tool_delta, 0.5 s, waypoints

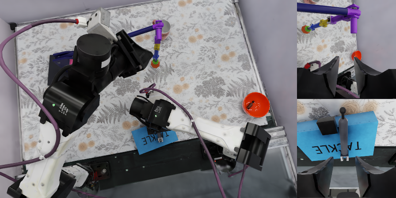R 39 789 23, 0 100 -1, 98 0 20, 41. L -14 487 212, 48 49 72, 71 -71 1, 28. Camera 883, 0 98 18, 100 0 0

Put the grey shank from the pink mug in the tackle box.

R505493529503502500499 L500500500500500500499
